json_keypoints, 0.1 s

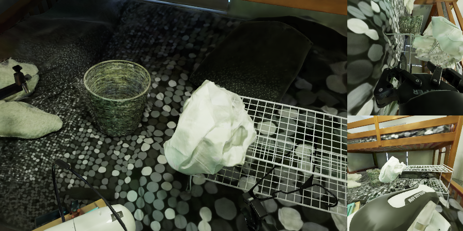R -32 -495 186, 99 -13 -11, 12 3 99, 88. Camera -340 -49 1144, 58 -34 -74, -50 -87 0
{"arm": {"points": [-150.7, -479.2, 199.9, -38.9, -496.4, 132.7, -26.1, -493.1, 239.9]}}

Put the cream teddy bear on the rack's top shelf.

{"arm": {"points": [-179.9, -416.8, 220.6, -72.6, -436.8, 147.2, -53.3, -431.3, 253.3]}}
